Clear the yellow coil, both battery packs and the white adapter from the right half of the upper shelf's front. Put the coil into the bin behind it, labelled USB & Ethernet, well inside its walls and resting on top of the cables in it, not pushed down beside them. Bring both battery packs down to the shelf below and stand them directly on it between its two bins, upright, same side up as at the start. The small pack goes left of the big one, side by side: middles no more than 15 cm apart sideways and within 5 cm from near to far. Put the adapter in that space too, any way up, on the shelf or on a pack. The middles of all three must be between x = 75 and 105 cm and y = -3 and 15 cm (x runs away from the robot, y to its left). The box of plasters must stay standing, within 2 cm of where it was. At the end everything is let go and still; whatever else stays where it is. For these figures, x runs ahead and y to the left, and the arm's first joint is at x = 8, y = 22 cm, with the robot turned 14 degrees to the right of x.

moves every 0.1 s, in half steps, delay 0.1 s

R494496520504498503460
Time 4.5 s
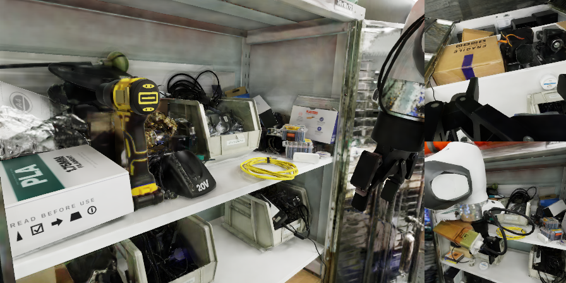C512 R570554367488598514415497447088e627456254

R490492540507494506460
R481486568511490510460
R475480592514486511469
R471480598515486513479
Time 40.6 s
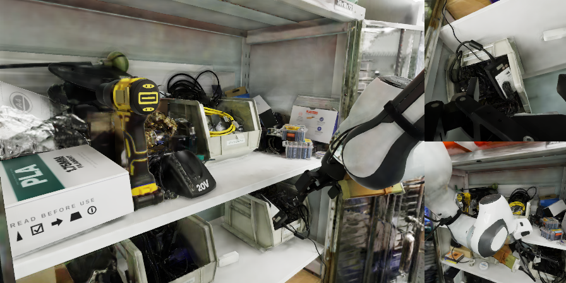C512 R566566418485583554403499475088e608460292

R526356523501542511500
R515360546502544510500
R507366565502546510500
R492386590502546508500
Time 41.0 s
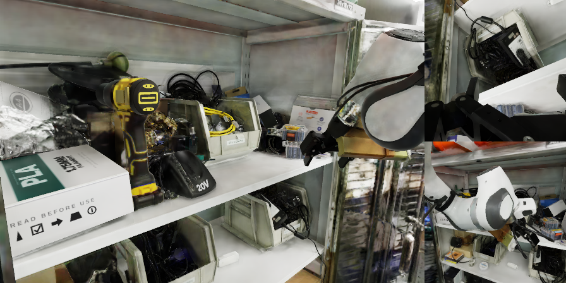C512 R570546423492580559400492496088e613457286

R477404610500544509500
R465428614499540507500
R459448610498534505500
R460464598497528504500
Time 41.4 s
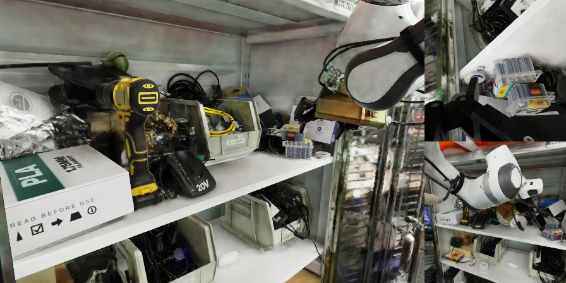C512 R569532436499579561402486516088e610459290

R465474581496522502500
R471476565496518502500
R474478552496516502500
R476478542496512502500
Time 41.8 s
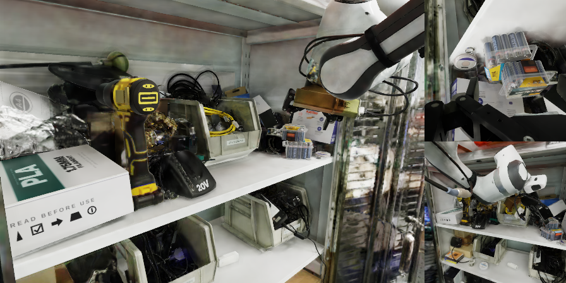C512 R566528446504578562405484526088e605462297

R477480535496510502500
R478484528495510503500
R478488524495508503500
R479488521495508503500
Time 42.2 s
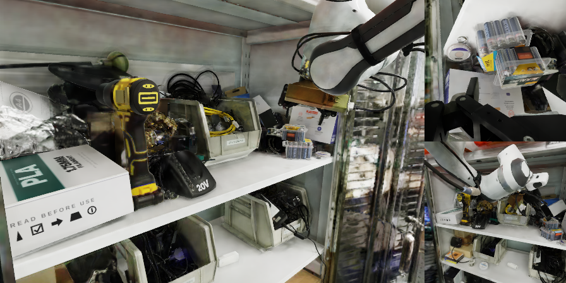C512 R565526451506578563406483530088e603464301

R478490519495508503500
R479490517493506503500
R481492511492504502500
R481496507492504502500
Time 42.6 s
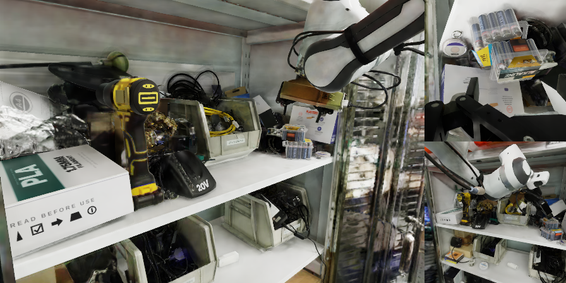C512 R564525453507577563407483532088e601465303

R483498501492502502500
R482500500492502502500
R483500497493502503500
R483500497493502503500
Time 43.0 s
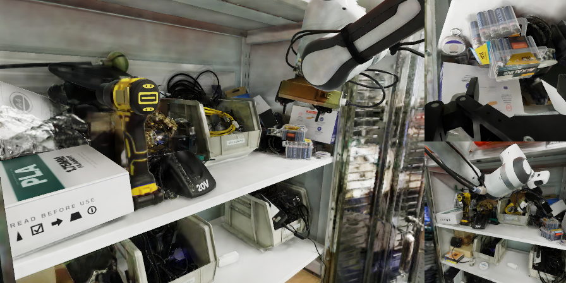C512 R564524454508578562407483533088e601466304

R486500498
R489500501
R496500500
hold
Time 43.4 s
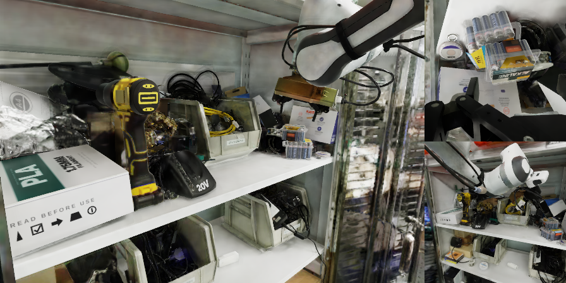C512 R562524454507579560408482535088e600466304

hold
hold
hold
hold
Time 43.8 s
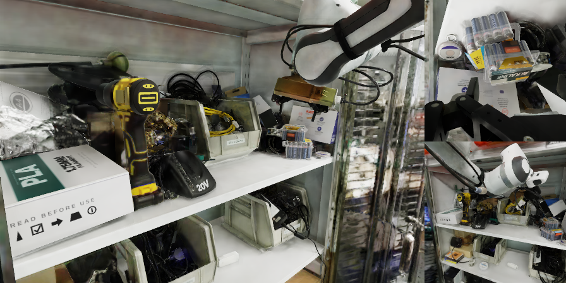C512 R562524454507579560408483534088e600467305

hold
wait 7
R501522515
R500538529
R501552539
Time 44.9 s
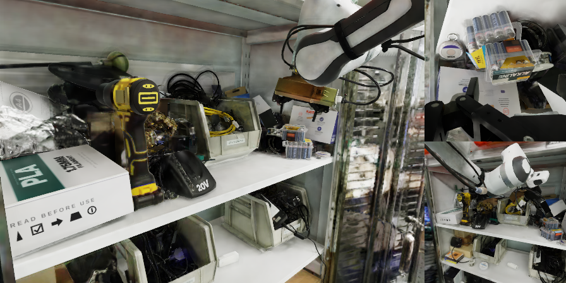C512 R562525454508580560408483534088e599467306

R497554546
R493542545
R492532544
R492524539
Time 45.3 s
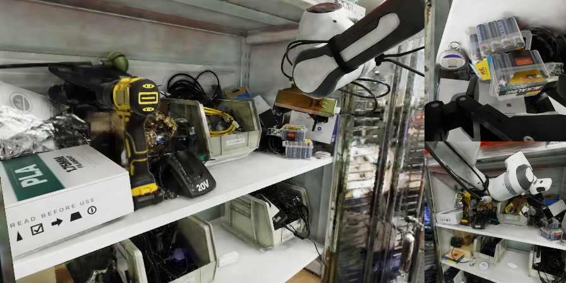C512 R564533458508581558408484535088e598469309

R493518537
R494516534
R494514534
R493516532
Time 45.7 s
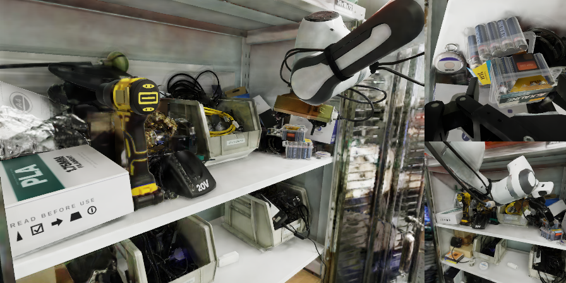C512 R564536460508581558408484535088e597471311

R493516532
R491512528
R491508524
R490504520
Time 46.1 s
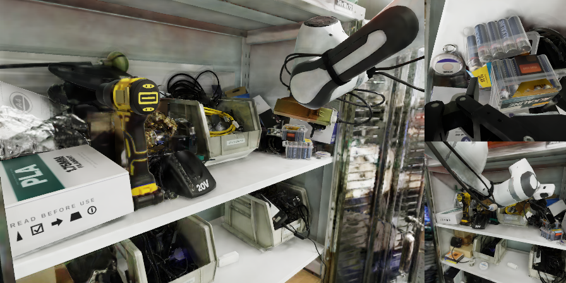C512 R564538462509581559408484535088e597472313

R489502519
R491500518
R491500518
R492502515
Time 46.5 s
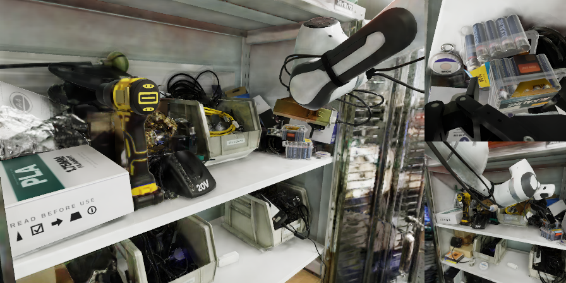C512 R564537463508580559408484535088e596473313

R494504511
R496502506
hold
hold
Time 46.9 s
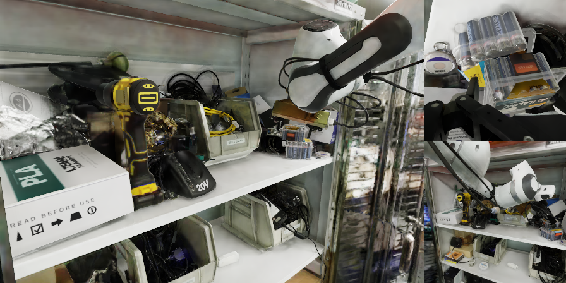C512 R563538464508579560407483534088e596474314

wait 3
R500500496
R500500496
R501500497
R503500496
R503500496
R503500496499502498460
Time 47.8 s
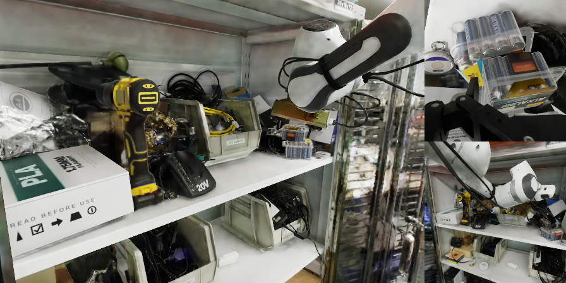C512 R563538464507579561408483534088e596474315

R500500496499500498460
R500500496499500498460
R500500496499500498460
R500498496499500498460
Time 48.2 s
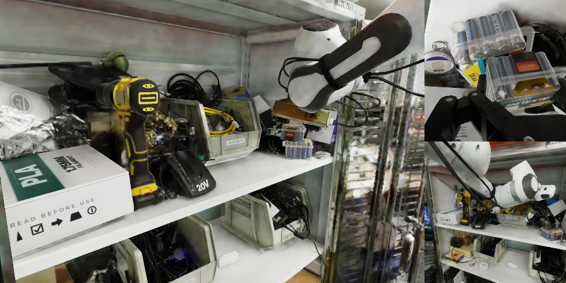C512 R563538464507579561408483534071e596474315

R500498496499500498460
R501492493499500498460
R501484488
R507468472
R510452456
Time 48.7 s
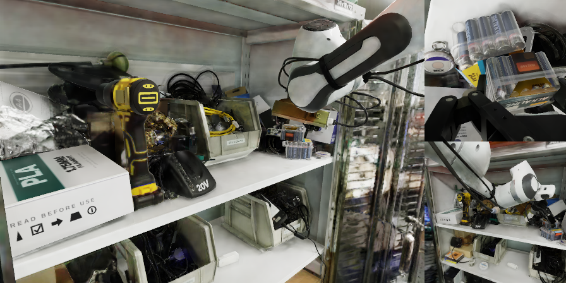C512 R563537464507579560407483534071e596473314

R512456459
R512464465
R513478476
R513490485
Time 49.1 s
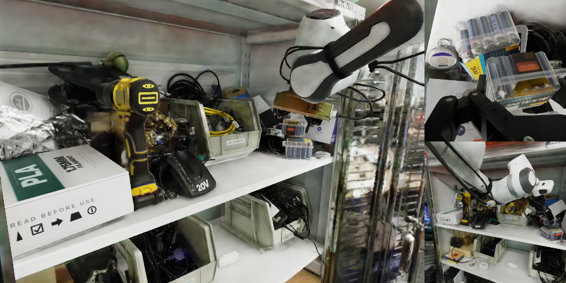C512 R563532460506580560408482534071e597471311

R513494490
R512494492
R511490495
R507490497
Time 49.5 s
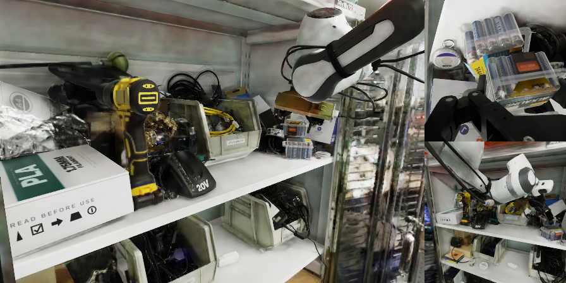C512 R564533459507580560407484533071e598470310

R505492497
hold
hold
hold
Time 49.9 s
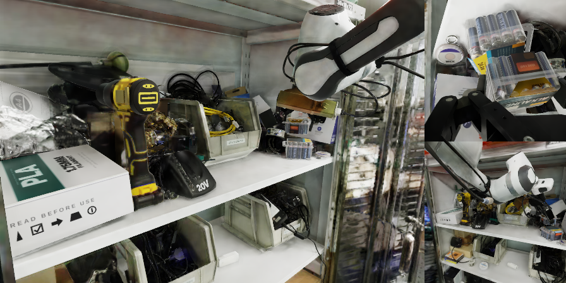C512 R564531459508579560407484533071e598469309

hold
hold
hold
hold
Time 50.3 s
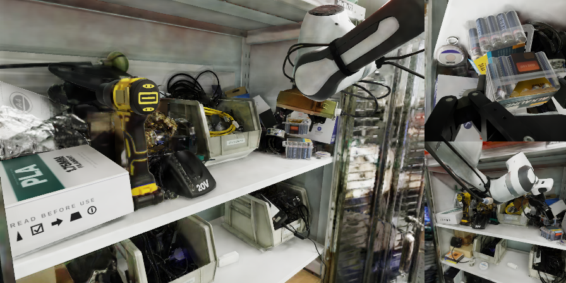C512 R564532459508579560407484534071e598469309

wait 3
R505504478500496500490
R512508450498490501490
R519510423498484501490
R523508403499480503490
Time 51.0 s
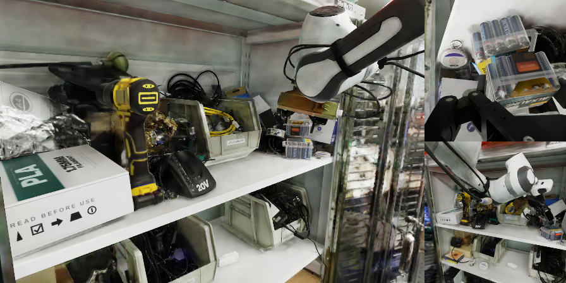C512 R566533455508580559407485533071e600467306

R524504391501474502490
R516500413501478502490
R516502411501478502490
R514504407502476504490
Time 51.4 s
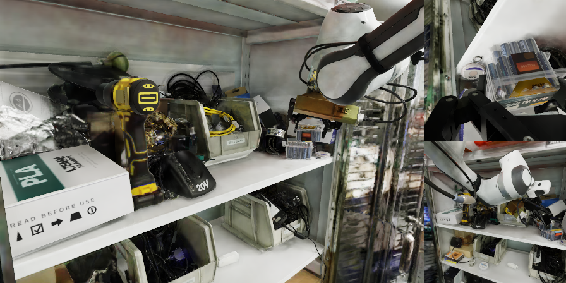C512 R570535443504581558405485527071e606462297

R515506400502474504490
R512502422502478504490
R508510419502478504490
R503518417502474504490
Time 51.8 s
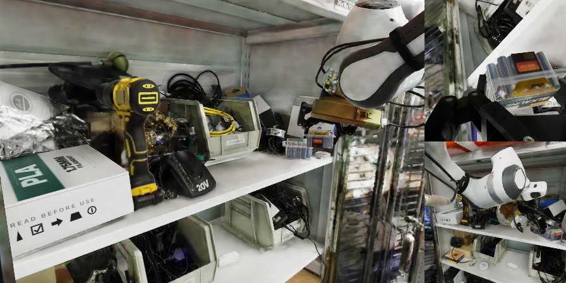C512 R572537432499582557403485519071e611458289

R500528411502472504490
R489544417500472504490
R478556424500474504490
R468562433498476505490
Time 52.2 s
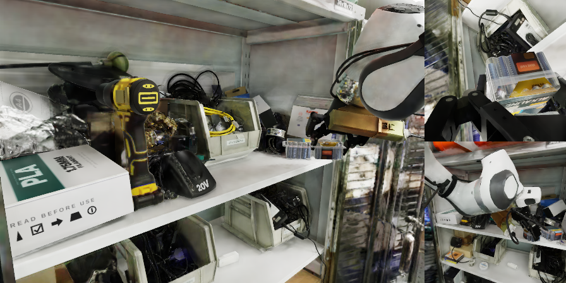C512 R572544421494583555401487509071e615456283

R461568445500478504490
R456570454500478504490
R455572461500478504490
R466550479503484505490
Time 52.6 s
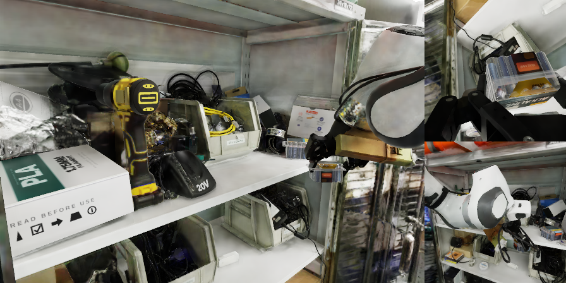C512 R567555412489585551401487500071e615456282

R466552485502484504490
R463558487502484504490
R458568482502482504490
R464552490502486504490
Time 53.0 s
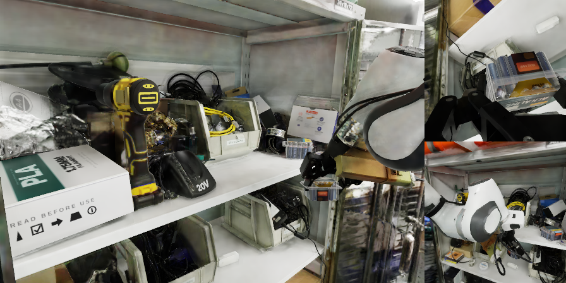C512 R563565407485586549401486493071e613457284

R464558495504486503490
R463560497504486503490
R458572495504484503490
R467554500504488503490
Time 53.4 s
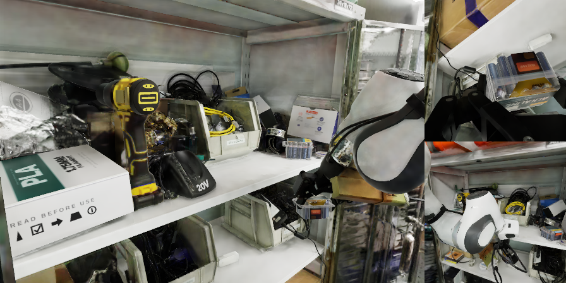C512 R558574403482587546402486487071e609458288

R465560505506490504490
R465562510509490505490
R461574512511490504490
R475558512510494502490
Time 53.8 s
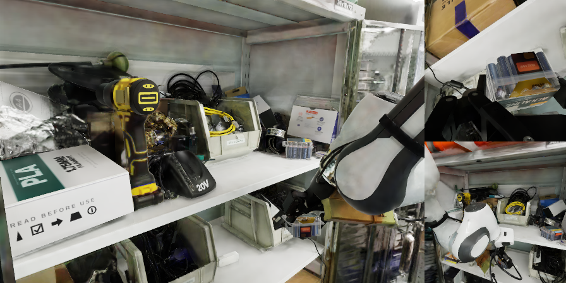C512 R552583401478587545403485482071e603461294

R475564516510494502490
R469566519511494504490
R459572521511494504490
R468554526509496505490
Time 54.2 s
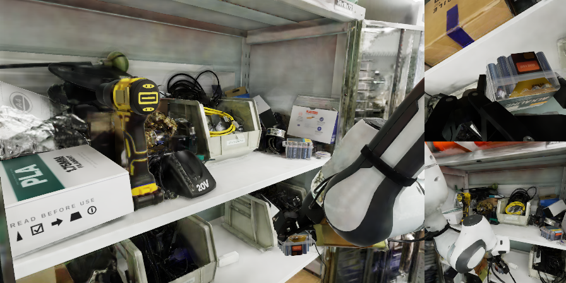C512 R547594399476586545404485478071e599465301

R465560530509496505490
R462564531511494504490
R457572531511494504490
R467558529511496504490
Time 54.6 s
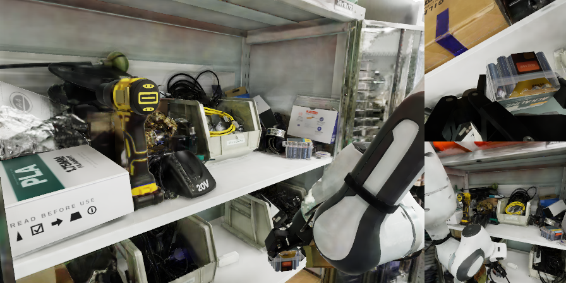C512 R542603399474585545404484475071e594471309

R461560534511494504490
R454562539511494506490
R445568543511492506490
R439566558513494505490
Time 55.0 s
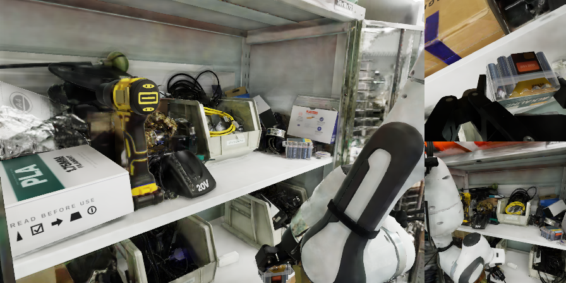C512 R536613400472584546405484472071e589478316

R434564571513494505490
R434556580514496507490
R449538570513498505490
R456530567513498505490
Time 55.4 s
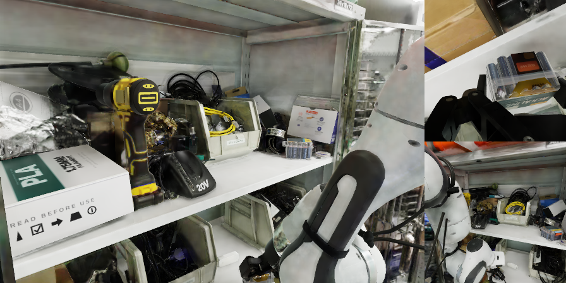C512 R527621407470583547406483470071e584487322

R464522564513498505490
R467518562513498505490
R472514557511498504490
R475514550511498504490
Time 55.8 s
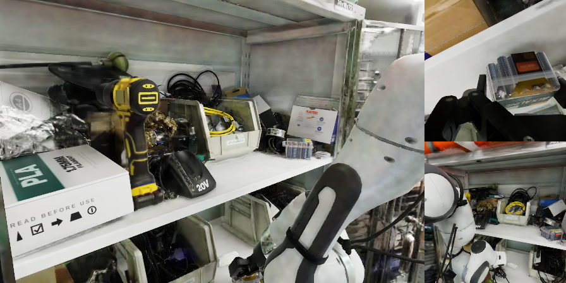C512 R522624412468582548407482468071e581494325

R480512542510500502490
R483514534508500503490
R488516530507500501490
R494518529507500501490
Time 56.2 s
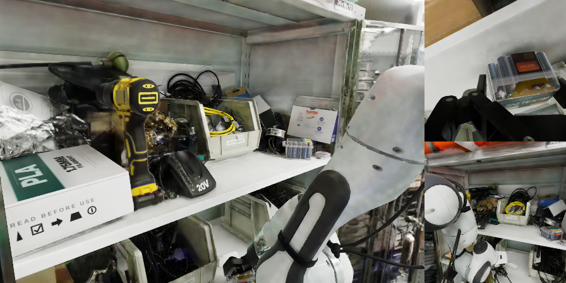C512 R519626415467581549407482468071e579497327

R496518529507500501490
R499516527507500501490
R500510524507500501490
R502504523507500501490
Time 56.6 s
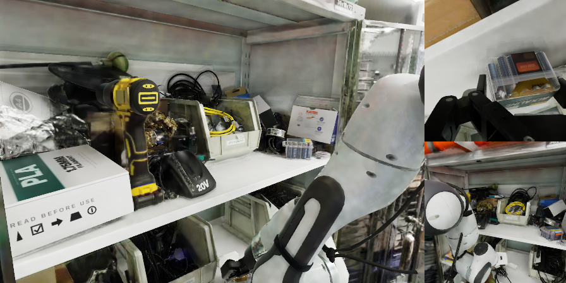C512 R518629416467581549407482468071e579500328

R503500521507500501490
R503498521507500501490
R504498518505502502490
R507500514
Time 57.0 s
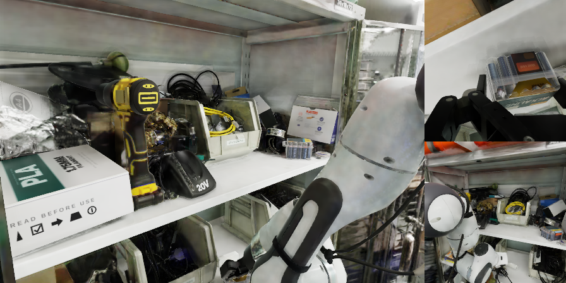C512 R518629418467580550407483466071e578501329

R506502508
R504502503
R500500500
R496498497
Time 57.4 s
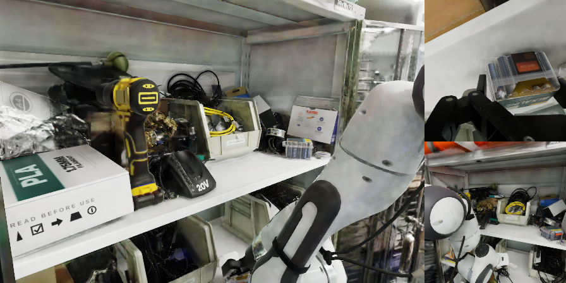C512 R519629419467579552407483467071e579502329

R496498495
R496498495
R496498497
hold
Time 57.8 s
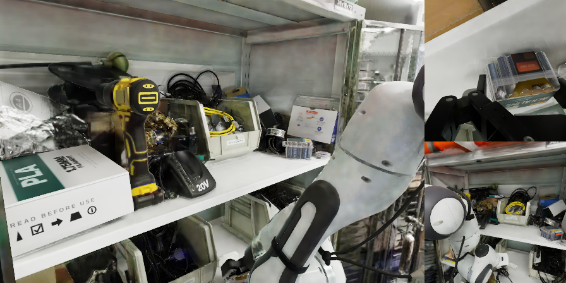C512 R518629419467579551407482468071e578502329

hold
hold
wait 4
R501498497500500500517
R502498499500500500517
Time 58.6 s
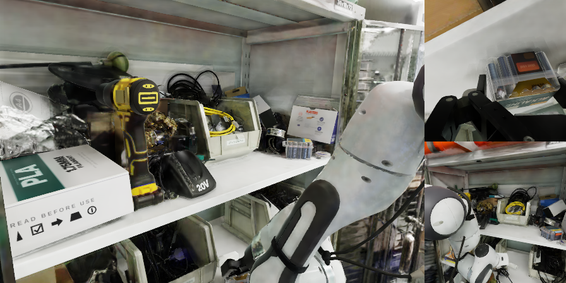C512 R518629419467579551407482468071e579502329

R502498499500500500517
R501498497499500498511
R510482484
R518466472
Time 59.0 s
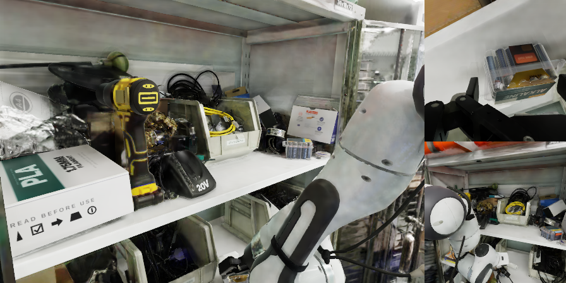C512 R518628420467579552407482467088e579500329

R548448455498494492500
R576432440499488485500
R597436439501482478500
R610442442501478473500
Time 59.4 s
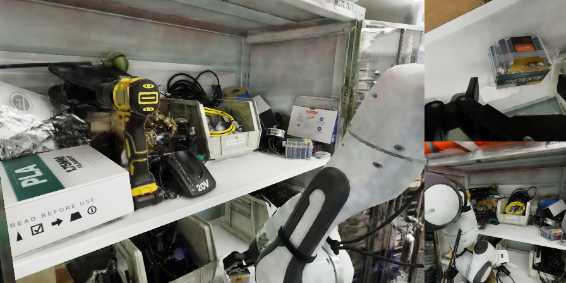C512 R524620416468579552408486464088e582493326

R608454447500476471500
R610440453497484475500
R610424457494490478500
R603398465492498484500
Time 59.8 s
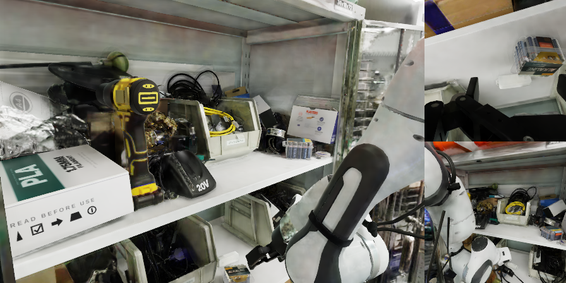C512 R538612413472581552410497456088e589482319

R597380467490504489500
R592368470489506492500
R589366469488508493500
R588368476488510493500
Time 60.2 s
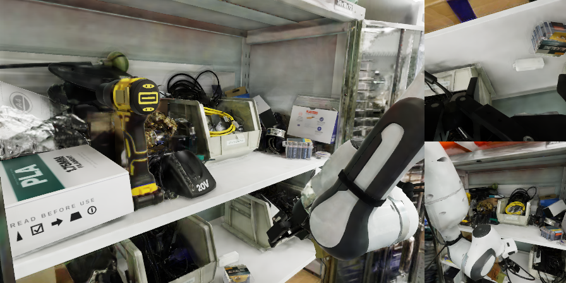C512 R549593413476583551409499459088e598470308

R588370481490510494500
R585376498493520494500
R584382509496530495500
R579392527496542497500
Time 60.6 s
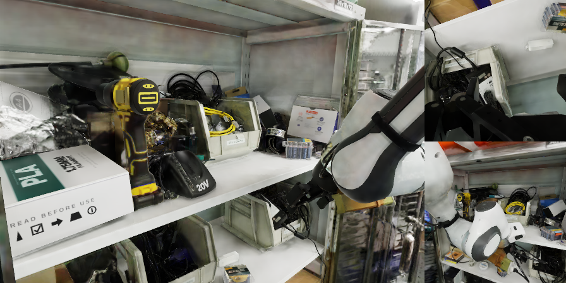C512 R561572415482584551406500466088e607461295

R571396542500550500500
R555402565500552500500
R544408583502554499500
R520416603502550499500
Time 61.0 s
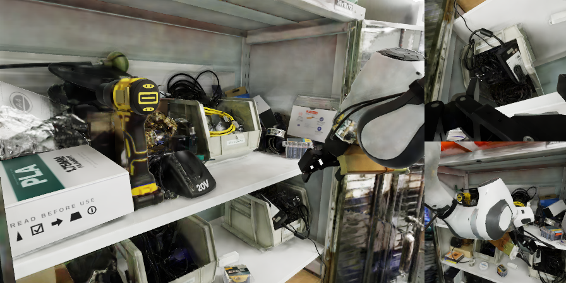C512 R570556422492583555401499488088e611458289

R501424619501548497500
R489442622500542496500
R485460618499536494500
R486476606499532494500
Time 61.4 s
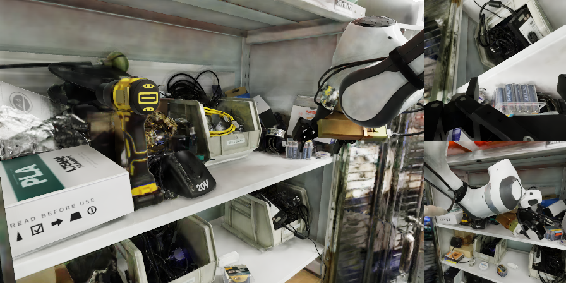C512 R569543435502583556400498506088e608460293

R491486588499526494500
R491480593500528496500
R488468601500532496500
R490476582501528497500
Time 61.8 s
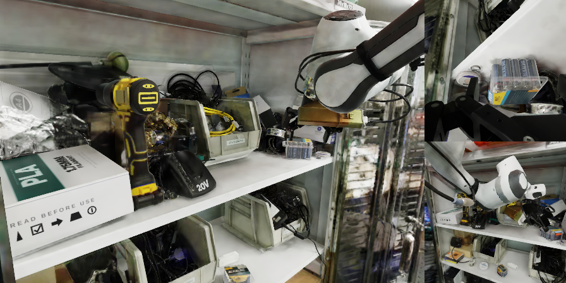C512 R567539444507583556401499515088e603463300

R491488560501520497500
R496506537500514496500
R503512521498512496500
R507510514498510496500
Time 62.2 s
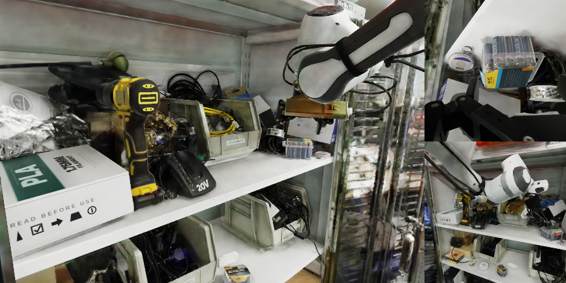C512 R565535452511582556402499520088e599467306

R508508512499510498500
R504506509499508498500
R503506505
R502504504
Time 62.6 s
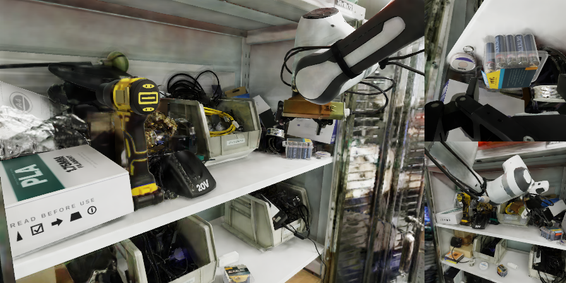C512 R566536453514582555403500524088e598468307

hold
hold
hold
hold
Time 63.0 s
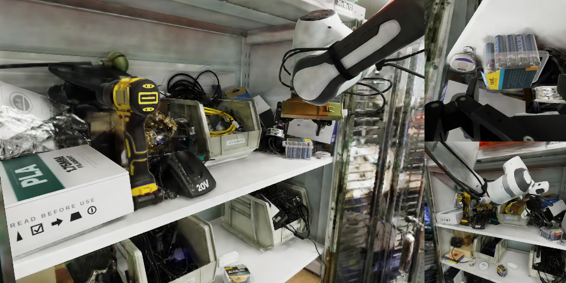C512 R566537454514582555403500525088e598469308

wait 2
R502518510
R505534520
R507546530
R507546534
R504540538
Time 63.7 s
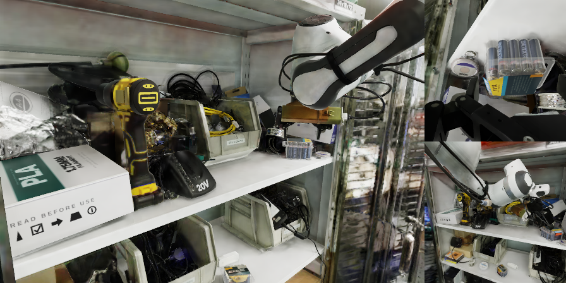C512 R567541455516583554403502526088e597470310

R502530537
R500522533504496505500
R498518529504496505500
R499516527504496505500
